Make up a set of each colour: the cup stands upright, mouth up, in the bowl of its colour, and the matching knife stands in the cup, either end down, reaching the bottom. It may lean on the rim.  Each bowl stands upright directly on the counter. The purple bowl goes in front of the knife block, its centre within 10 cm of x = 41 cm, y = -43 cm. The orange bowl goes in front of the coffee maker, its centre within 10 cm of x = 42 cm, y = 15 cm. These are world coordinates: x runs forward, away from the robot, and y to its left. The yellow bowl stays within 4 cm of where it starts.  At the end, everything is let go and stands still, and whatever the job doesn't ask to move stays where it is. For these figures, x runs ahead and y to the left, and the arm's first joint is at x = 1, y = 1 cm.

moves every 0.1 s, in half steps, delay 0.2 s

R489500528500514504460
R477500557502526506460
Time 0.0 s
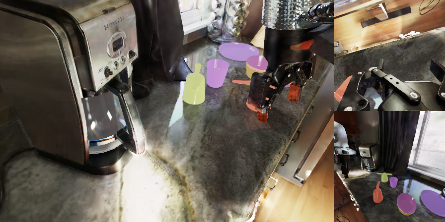C537 R559563336517598496417513446088e650455291

R477500561502528506460
R472500575500528504471
R464498583500524504481
R458496593500524502490
R466496577502518500500
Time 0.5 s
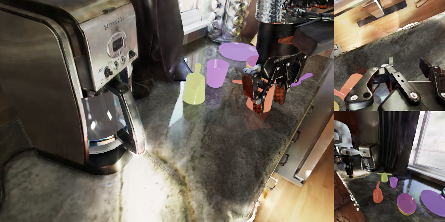C537 R557564344513599495410509457050e647454293

R464498581502516500500
R462498585502516500500
R460496595502518500500
R468496579502514500500
R466498583502514500500
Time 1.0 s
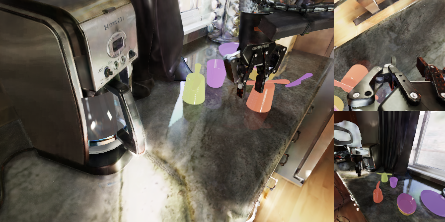C537 R551564358509599495406507466045e639453301

R462500587502516500500
R460498595504516500500
R466498581502514498500
R466500583502514498500
R464498587502516498500
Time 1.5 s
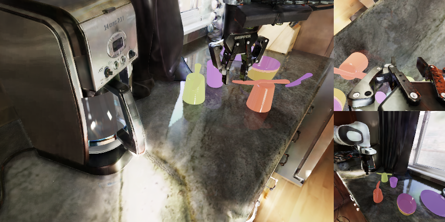C537 R545564372507600495403505474045e632453310

R460498597502516500500
R468498581502514500500
R466500585502514498500
R464498589504516498500
R460498597504516498500
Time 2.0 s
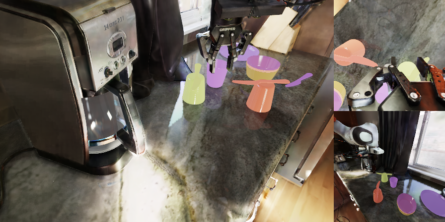C537 R540564386505600495402504482045e625455319

R468498581502514498500
R468500583502516498500
R470498585502518498500
R470496585502518498500
R472496581502516498500
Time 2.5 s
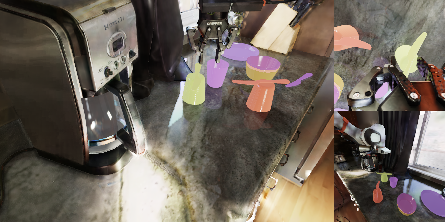C537 R534564400502600496401502490045e619459328

R483496556500512496500
R487498546500514496500
R489496540500516496500
R491494540502518496500
R493494536502516496500
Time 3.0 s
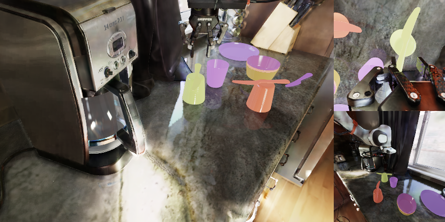C537 R529565411500600498400500498045e615462335

R495494532502514496500
R497494530500512496500
R497494528500512496500
R497496528502512496500
R499496526500512496500
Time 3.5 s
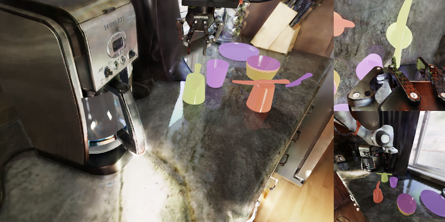C537 R527564416499600499400499506045e613464338

R500496520500508496500
R502496516500506496500
R502496510500504494500
R504496508500504494500
R504494508500504494500
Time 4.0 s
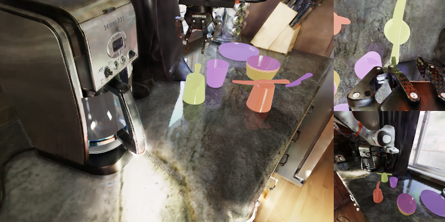C537 R526564418498600499401498510045e612465339

R504494508500504494500
R502496506
R500498504
hold
hold
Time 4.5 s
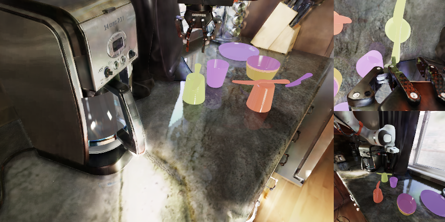C537 R527564419500600499401500512045e612466340

hold
hold
hold
hold
hold
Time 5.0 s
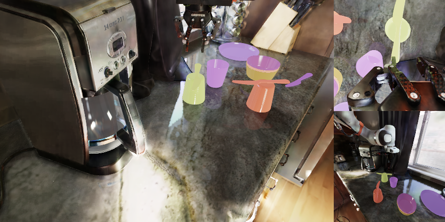C537 R526564420501600499401501512045e611466340

hold
R516494498500506500500
R530490493500510502500
R528520493500510502500
R524550489500506502500
R516572486
R508576488
R502574492
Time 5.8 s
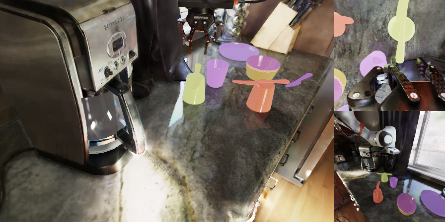C537 R529567420502600499401502516045e612466341

R500556498
R500542500
R500528500
R500518500
R500512500
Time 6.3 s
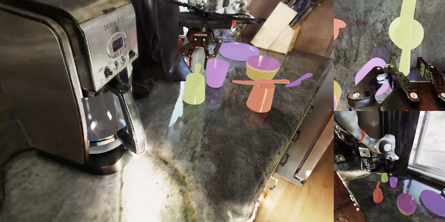C537 R530578419502600498401502516045e610468342

R502508500
R502506500
R502506500
R502504498502500502460
R504502498502500502460
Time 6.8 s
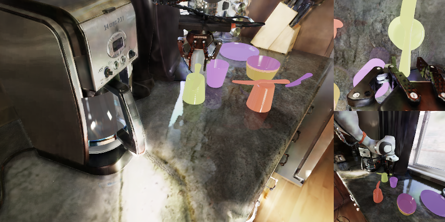C537 R530580419501600498401501516045e610468343

R504498498502500500460
R504496498500500500469
R504494498500500500479
R504494498500500500480
R504494498500500500480
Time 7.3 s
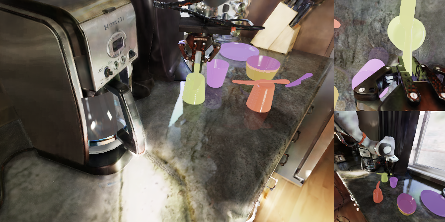C537 R530581419500600499401500516020e610468343

R502496498500500500480
hold
hold
hold
hold
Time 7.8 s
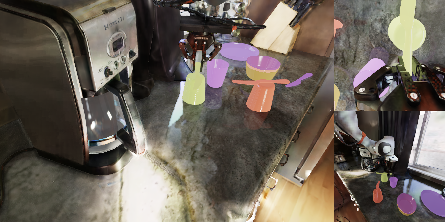C537 R530580419500600500401500516020e610467342

R500478500
R500456500
R510446502500516500490
R520444502498532498490
R546450503496542498490
R564460502496548500490
R582474500496548500490
R592484494494546502490
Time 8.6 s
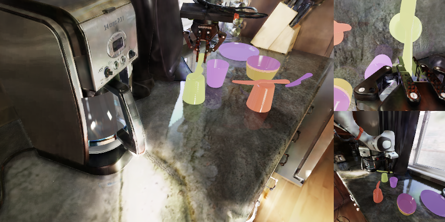C537 R534572420500600502405500531020e614464339

R578490488494538502490
R576498488494536504490
R576504488496536504490
R570508490496534506490
R572520494498536506490
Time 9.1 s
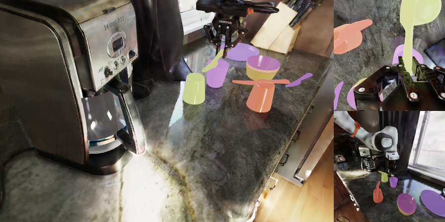C537 R550569422502600501416501554020e620460334

R572530496498536506490
R564534496498534506490
R556548497498534506490
R550558497498536506490
R542562497498536506490
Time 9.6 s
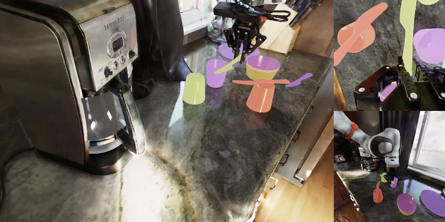C537 R566574423503600500430502571020e625458332

R528570497498534506490
R514572500500530506490
R502570504500526506490
R496566506498522506490
R494552508498518504490
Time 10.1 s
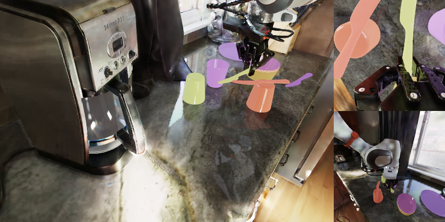C537 R575586422502600500446501584020e625459333

R492544510498512504490
R490538510498508504490
R488532510498504504490
R488530510
R486526510
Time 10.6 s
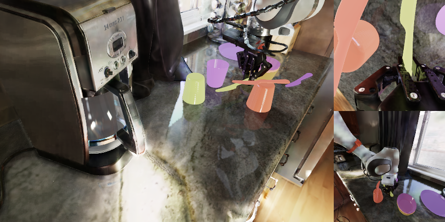C537 R576594422502600500452501588020e623460336

R488526510
R488526508
R488526508
R488522508
R488516508
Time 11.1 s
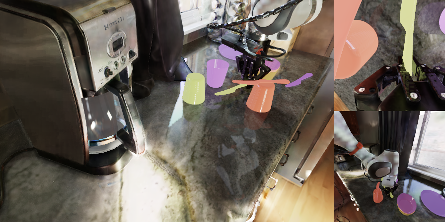C537 R576597422502600500452501588020e622461338

R488512508
R488510508
R488510508
R488510508
R490508508
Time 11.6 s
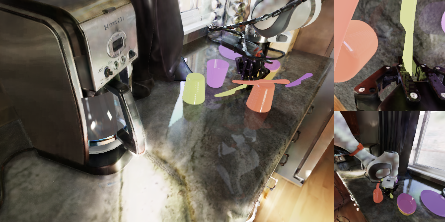C537 R576598422501600500453501588020e622462339

R490506508
R492502508
R494500508
R496498504
hold
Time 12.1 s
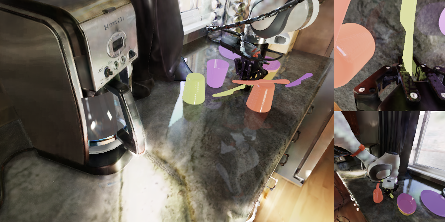C537 R575600422500600500454500589020e621462340

hold
hold
hold
hold
hold
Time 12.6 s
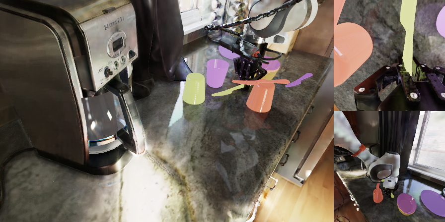C537 R575599423500600500453500588020e621463340

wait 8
R500498500500500500525
R500498500500500500525
R502476500500500500525
R502454500500500500516
R508416490498510504507
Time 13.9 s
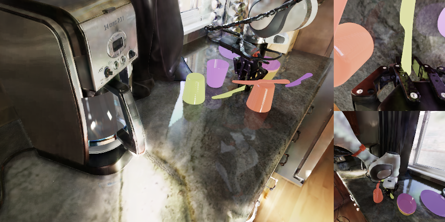C537 R575599423500600499453501588034e621462340

R516386482498520508500
R533374461496526512500
R549374445496530512500
R566390422498534512500
R578406408498536512500
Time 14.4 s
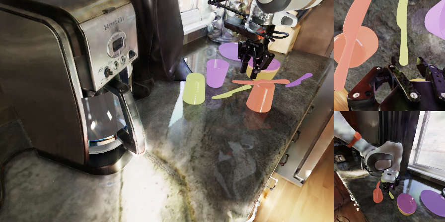C537 R576584421496600497460501591046e627458332

R576428406498534512500
R568446414500530510500
R556462429500526510500
R545474441500522508500
R535484455500518506500
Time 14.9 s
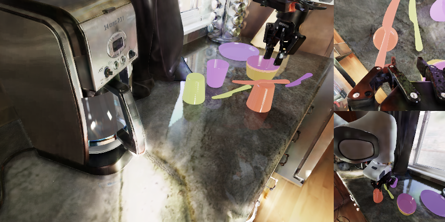C537 R586568410488599496474501597046e639453313

R529490465500520506500
R525492471500520506500
R523494475500520506500
R521494477500520506500
R522494479500520506500
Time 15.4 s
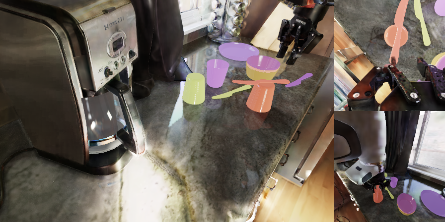C537 R591564402483599497484501599046e645453302

R522494479500520506500
R522494479500520506500
R518496484500516504500
R514498488500512504500
R510500492500510502500
